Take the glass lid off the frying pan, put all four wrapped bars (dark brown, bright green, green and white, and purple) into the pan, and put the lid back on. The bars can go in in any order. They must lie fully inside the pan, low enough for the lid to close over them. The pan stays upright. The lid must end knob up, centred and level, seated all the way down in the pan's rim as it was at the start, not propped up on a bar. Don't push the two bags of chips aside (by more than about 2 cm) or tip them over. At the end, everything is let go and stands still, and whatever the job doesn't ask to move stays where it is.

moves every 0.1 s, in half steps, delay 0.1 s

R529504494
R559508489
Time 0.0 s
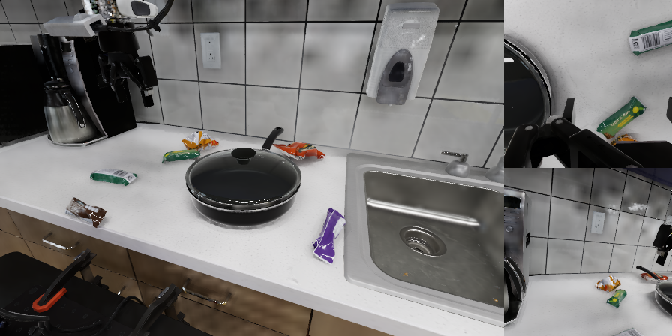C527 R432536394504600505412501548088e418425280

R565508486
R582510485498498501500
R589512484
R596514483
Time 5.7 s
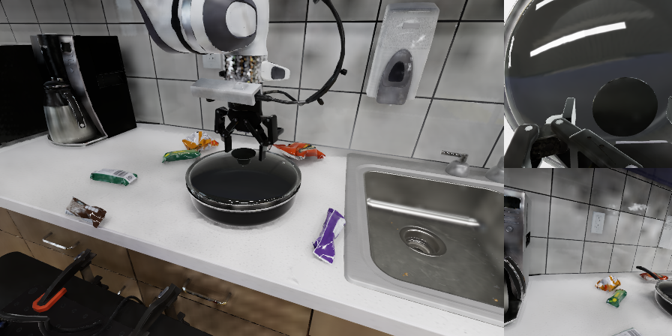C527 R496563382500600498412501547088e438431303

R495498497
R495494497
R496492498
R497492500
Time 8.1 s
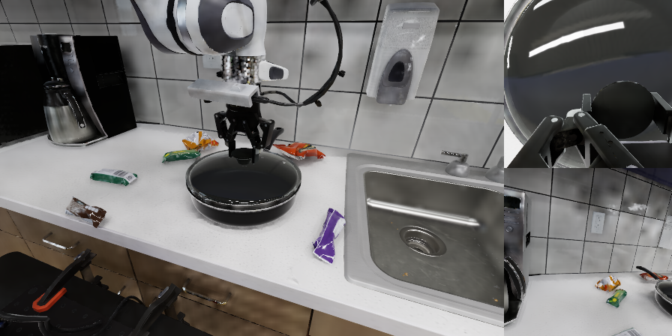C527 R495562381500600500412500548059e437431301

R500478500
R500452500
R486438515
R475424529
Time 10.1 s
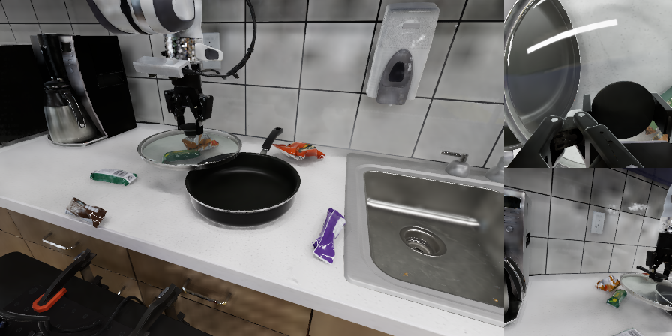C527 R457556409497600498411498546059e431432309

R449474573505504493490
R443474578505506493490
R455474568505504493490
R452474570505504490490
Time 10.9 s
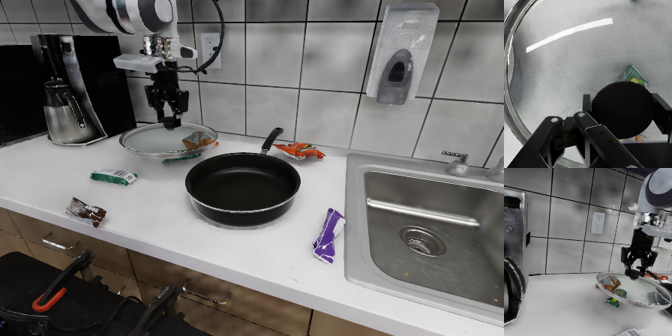C527 R438556423496600497411498546059e429437318

R449474576506504492490
R443474581506504492490
R454474572505504490490
R449474573505504490490
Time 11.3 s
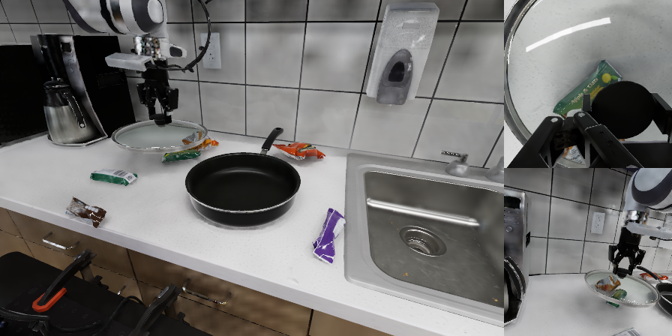C527 R429556431496600497411498546059e427440323

R445474577505506490490
R440472584508506491490
R451472574508504491490
R449474576508504491490
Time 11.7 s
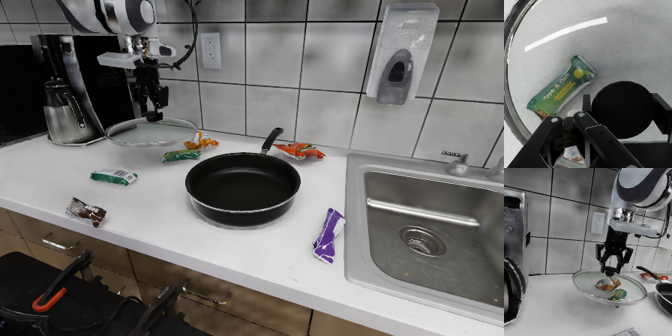C527 R420556438497600497411498546059e425444329

R445474577506504492490
R437474583506506492490
R448474574506506492490
R446474578508504491490
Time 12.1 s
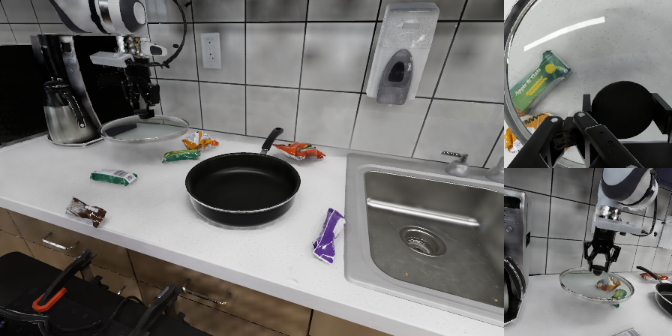C527 R411556445497600496411499546059e423449335

R442474582508504491490
R437474586509506492490
R436486585509506492490
R437498583509506492490
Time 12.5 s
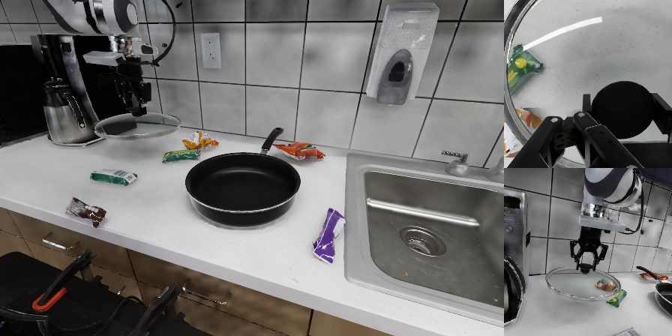C527 R401556454497600496411499546059e419457341

R454522572508506493490
R469540562508506493490
R488552547509504492490
R499550538509504492490
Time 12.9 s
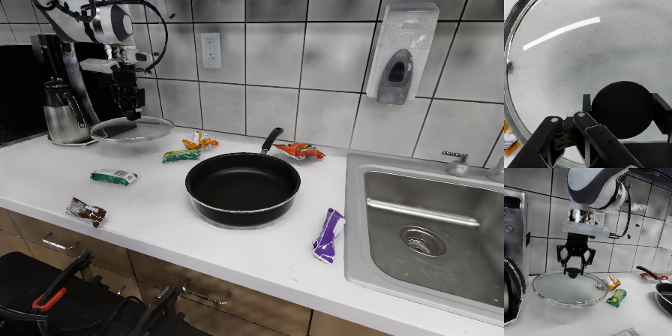C527 R395565458497600495411500546059e417465347

R502538536512504492490
R502524536512506492490
R503512534515506493490
R503502534515506493490
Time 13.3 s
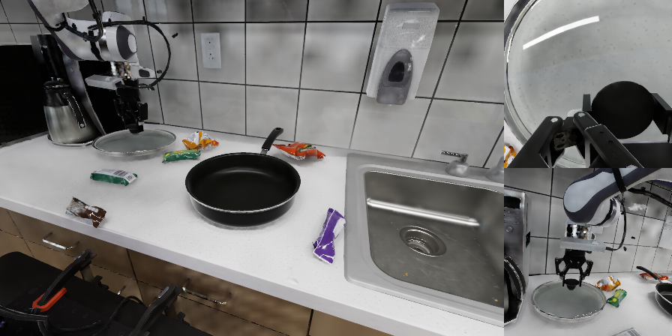C527 R395574458497600494411500546059e416470350

R503496534515504493490
R504496529513504491490
R505498527512504492490
R504502526512504492490
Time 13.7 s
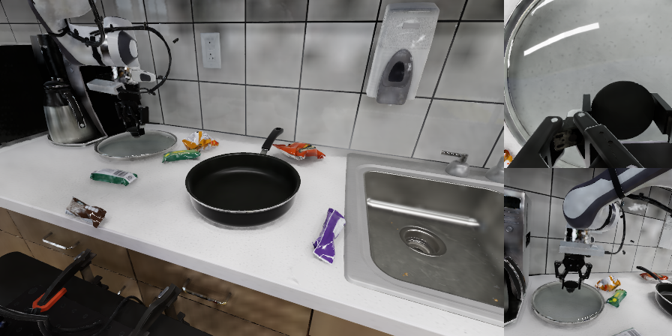C527 R395577459497600495411500546059e416472350

R504502526512504492490
R504502526512504492490
R504502526512504492490
R504502526512504492490
R504502526512504492490
R504502526512504492490
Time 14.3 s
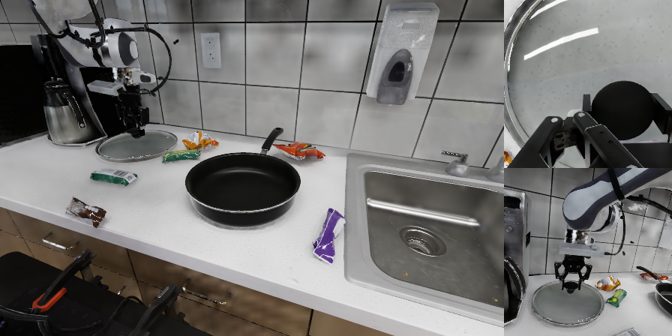C527 R395577459497600495411500546059e416472351

R501502523510504494490
R499502514507502496490
R498502507
hold
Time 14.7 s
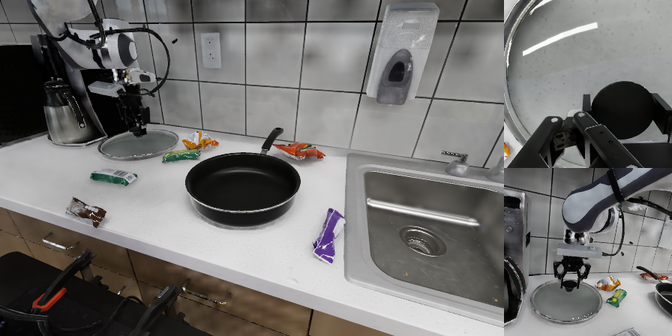C527 R395577463500600500412500548059e416472351

hold
R502502496
R502502496
R502502496
R502502496
R502502496
R502502496
R502502496
R502502496
R502502496
R502502496499500498529
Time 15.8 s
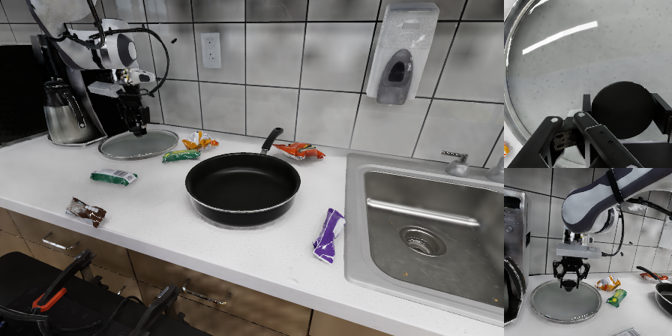C527 R395577463500600500412500548059e416472351

R502502496499500498529
R502502496499500498529
R499498498500500500522
R497494500500500500514
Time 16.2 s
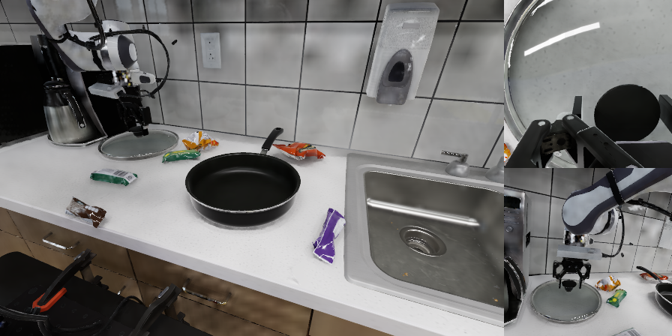C527 R396578462500600500412500548078e416472351

R497492503500500500505
R498492501
R498492501
R498492501
R498492501
R498492501
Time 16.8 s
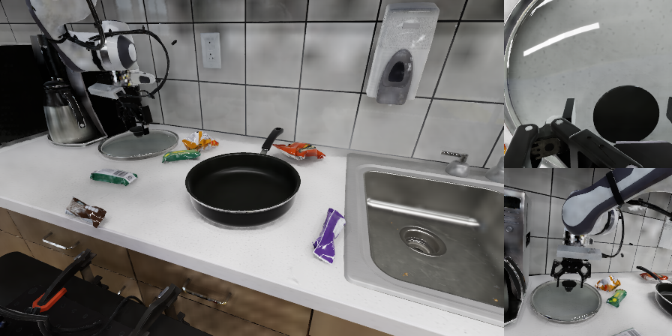C527 R396578462500600500412500548087e416472351

R500494500
hold
R502474496
R505448493
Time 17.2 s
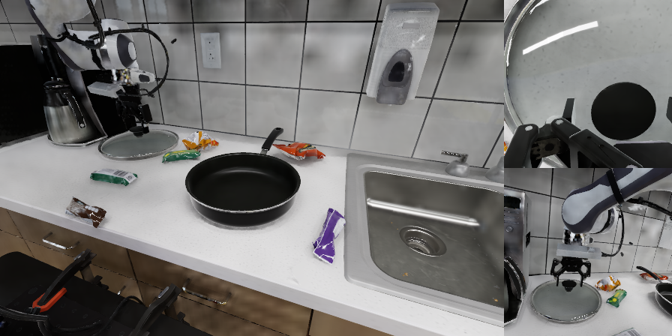C527 R395577463500600500412500548087e416472350

R520434483
R535430473
R557448456498516501500
R575466440497530503500
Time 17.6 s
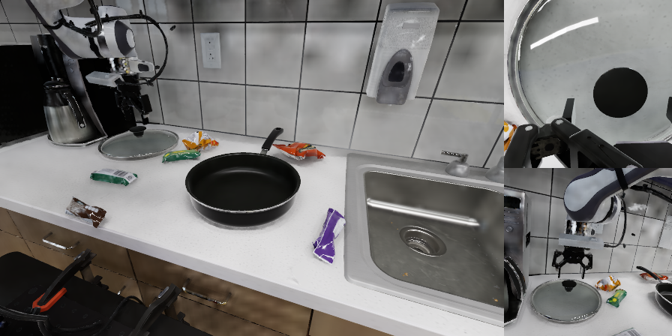C527 R398568463501600502413500549087e416468348

R562486441495528504500
R561496436497532505500
R558504436500538506500
R545506445501532507500
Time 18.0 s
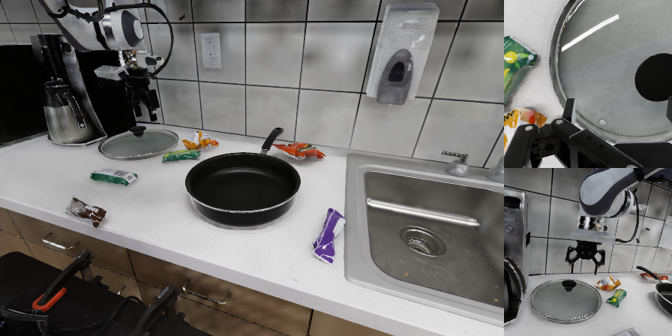C527 R409565457503600499421503561087e420461344

R550508441501536507500
R555508439501540507500
R544508446502534506500
R549508444504536507500
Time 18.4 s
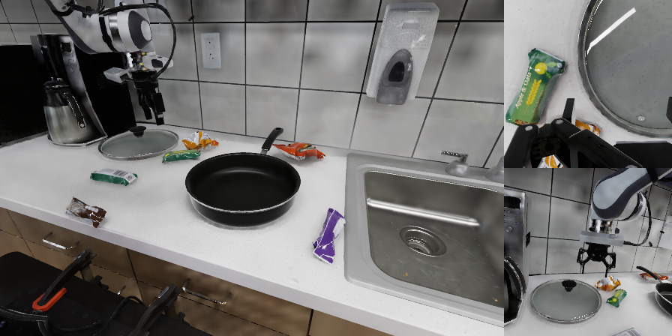C527 R418566451504600499433503575087e422456340

R554508440504540507500
R544508446504532507500
R548508445504534507500
R545506448504534507500
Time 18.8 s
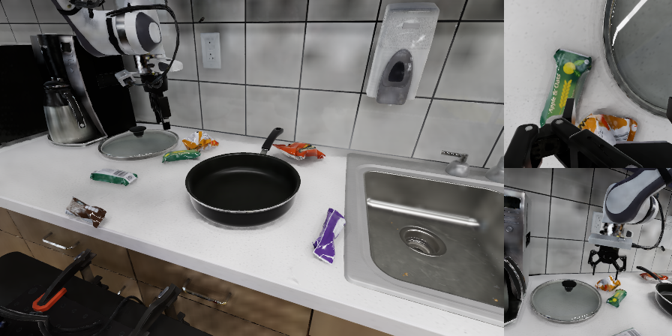C527 R428567444504600499449503586087e424451336

R542506451504534507500
R537506454504528507500
R530506461504522507500
R521506466504518507500
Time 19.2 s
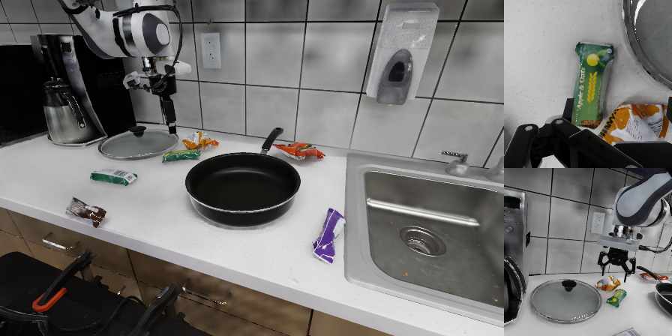C527 R435568440503600499461503592087e425448334

R515504471502516506500
R510504475502514506500
R509504479504512507500
R510504481504510507500
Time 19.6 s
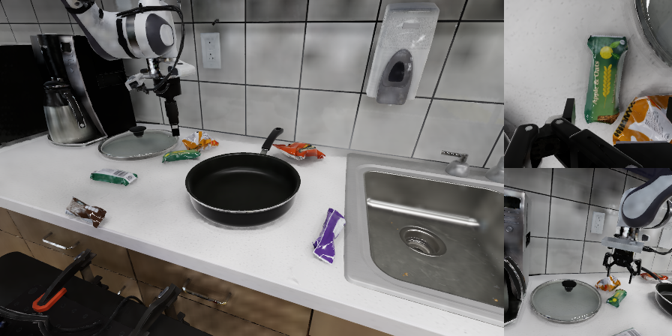C527 R439568437503600498468503595087e426447332

R510504481504510507500
R508504482504508507500
R503502485504506507500
R498502489504504507500
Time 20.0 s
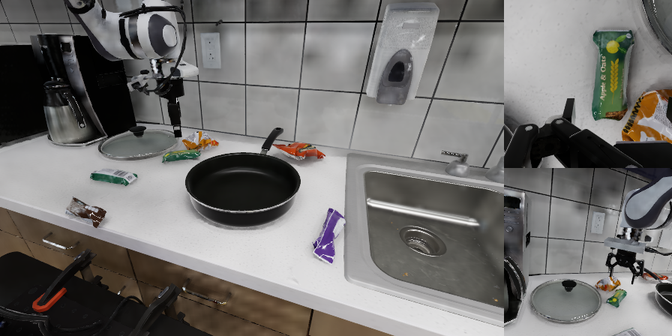C527 R441568435503600498471503596087e427446331

R495502491504504507500
R493502492504504505500
R493502492504502505500
R493502492504502505500
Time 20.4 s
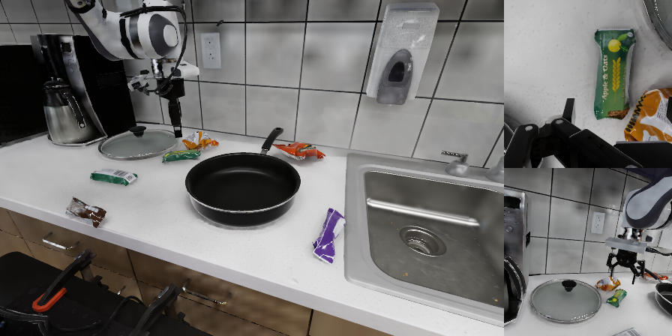C527 R442568435503600498472502596087e427446331

R493502492502502506500
R495500494
hold
hold
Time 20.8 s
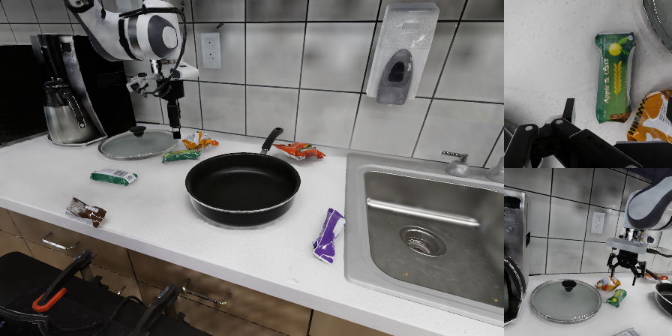C527 R441569434501600499474501597087e427445330

hold
hold
hold
hold
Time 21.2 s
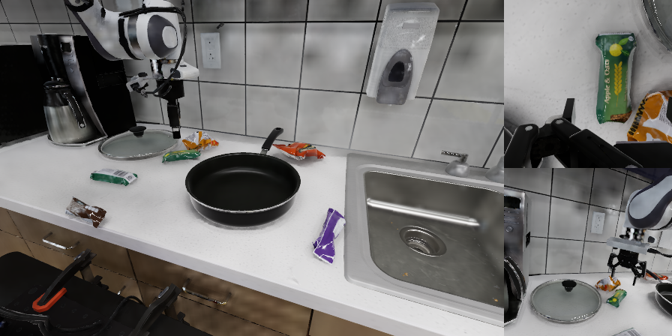C527 R441568433500600500473500596087e427445330

hold
hold
hold
R497530505500500500488
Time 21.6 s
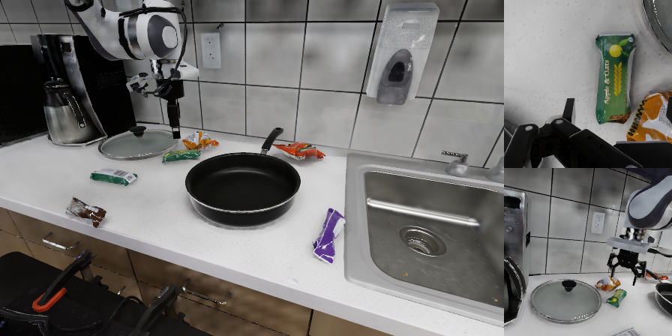C527 R441568433500600500473500596087e427445330

R492552509500500500488
R494558511500500500490
R495566510
R498562510
